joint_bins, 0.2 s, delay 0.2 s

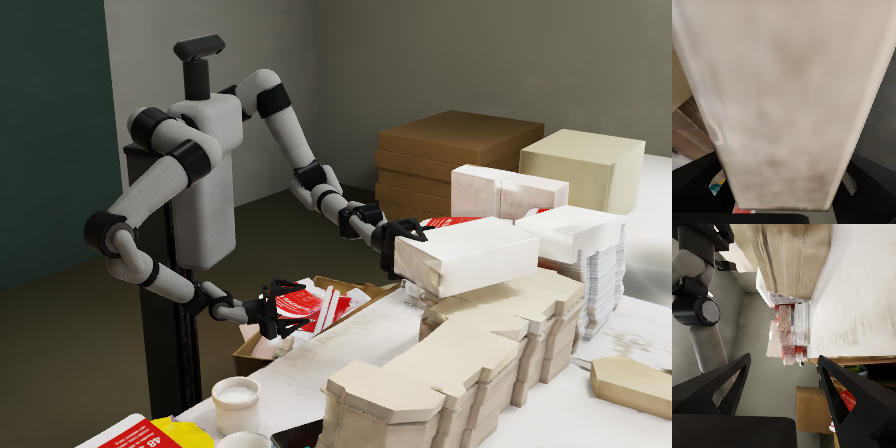R joints 14 70 -58 -120 116 -27 -52, 290 -94 89, 87 49 9, 7 6 -100, 86. L joints -26 -6 -49 -77 111 -15 2, 593 -206 294, 80 -60 0, 0 1 100, 77. Camera 928 -1587 881, -33 88 -34, 94 35 0

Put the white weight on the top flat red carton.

128 128 128 128 128 128 128 248 134 142 122 104 125 113 135 103
